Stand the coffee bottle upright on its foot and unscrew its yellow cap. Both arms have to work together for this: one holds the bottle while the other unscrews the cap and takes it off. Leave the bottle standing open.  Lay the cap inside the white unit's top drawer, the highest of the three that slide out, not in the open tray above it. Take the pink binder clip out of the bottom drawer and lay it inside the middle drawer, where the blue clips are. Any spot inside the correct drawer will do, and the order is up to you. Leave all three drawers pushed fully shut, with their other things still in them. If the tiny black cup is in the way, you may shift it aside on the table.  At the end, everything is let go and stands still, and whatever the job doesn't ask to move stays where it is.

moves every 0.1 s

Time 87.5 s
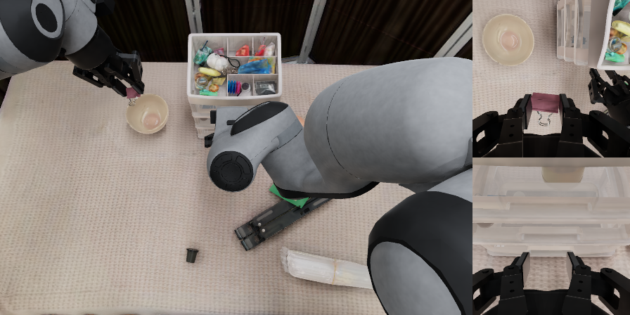C567 R495689344499582558600500501040e547554260 L444642346526597499597474499030e427545232

R504496496
R503498499
hold
R500502501
R499503502
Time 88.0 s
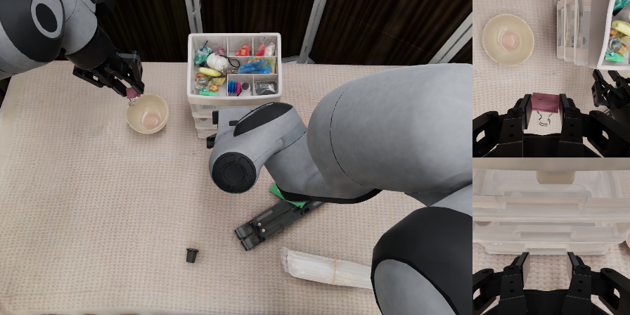C567 R497688343500582558600499501040e547552258 L444642346526597499597474499030e427545232

R498503501
R497503501
R497503501
R497503501
R497503501
R498503501
R498502502
R498501503
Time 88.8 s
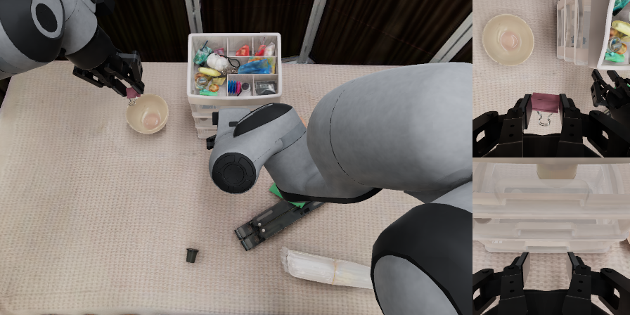C567 R497688342499582557600500501040e547553258 L444642346526597499597474499030e427545232

R499500503
R499499503
hold
hold
hold
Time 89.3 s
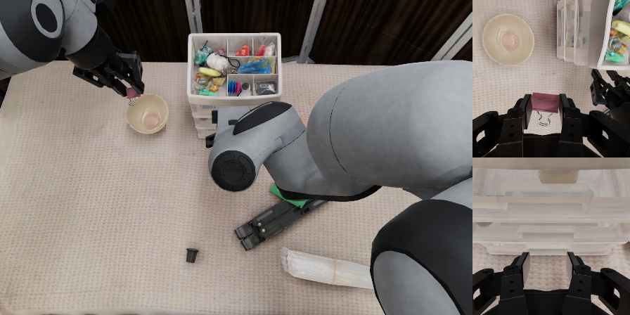C567 R496688343499582557600500501040e548553259 L444642346526597499597474499030e427545232

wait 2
R501500504
R500500508
R500501510
R501501510
R502502510
R502503510
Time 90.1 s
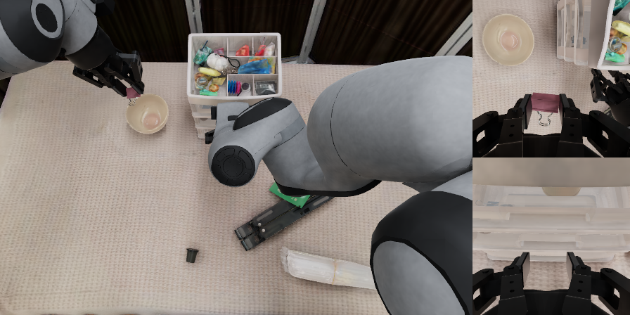C567 R496688346499582558600500502040e548554261 L444642346526597499597474499030e427545232

R502503511
R502503510
R503502507
R503502505
R504502503
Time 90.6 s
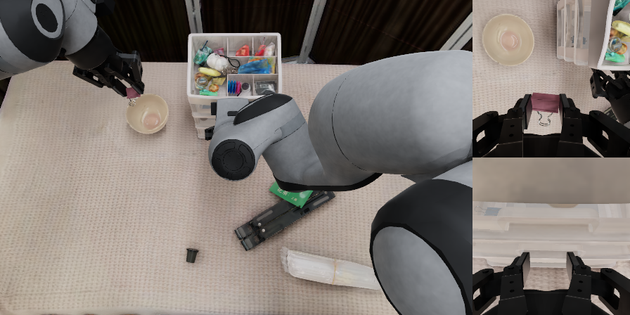C567 R495688348498582558600500502040e549555262 L444642346526597499597474499030e427545232

R504502502
R504501501
R504501501
R503501501
hold
hold
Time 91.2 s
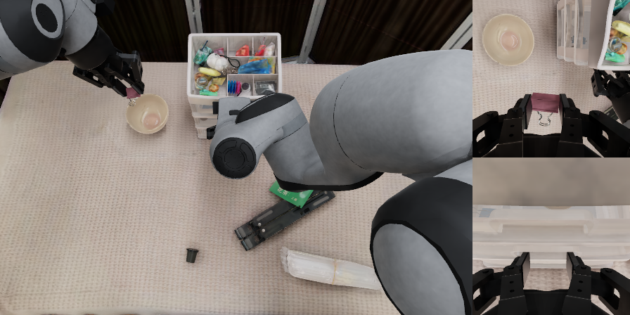C567 R496688349499582557600500502040e549555262 L444642346526597499597474499030e427545232

hold
hold
hold
hold
hold
hold
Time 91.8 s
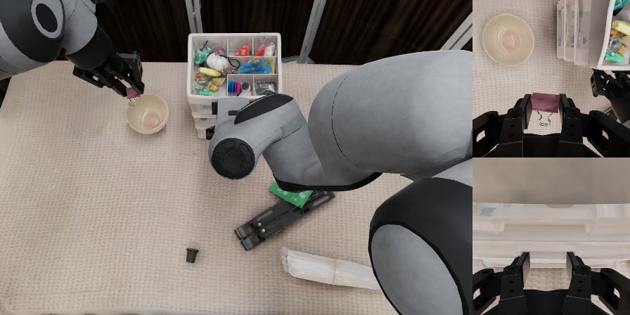C567 R496689349499582557600500502040e548555263 L444642346526597499597474499030e427545232

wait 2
R500499500500500500507
R500499500500500500507
R500499500500500500512
R500499500500500500507
R500499500500500500505
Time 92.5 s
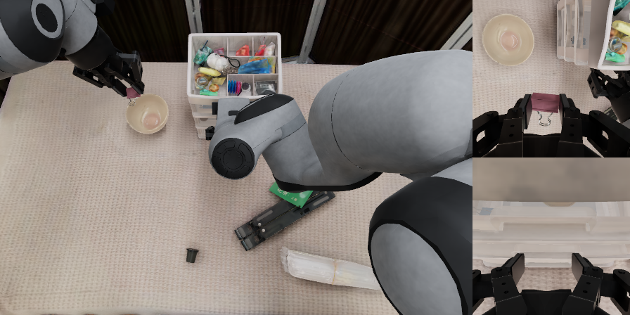C567 R496689348499582557600500501054e548555263 L444642346526597499597474499030e427545232

hold
R501496494
R502496487
R502497477
R503497469
R503497462500500500500
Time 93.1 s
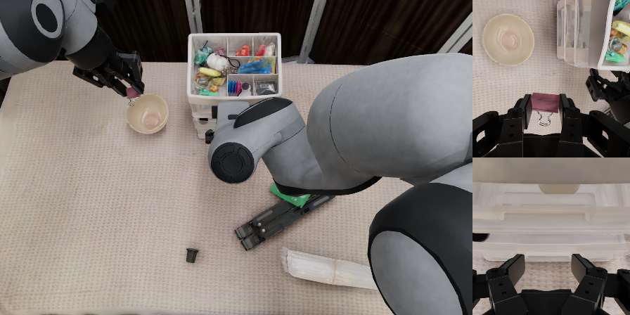C567 R496689346500582557600500501054e548554262 L444642346526597499597474499030e427545232

R503497459
R503497467
R503497469500500501500
R502497472
R502497473499500501500
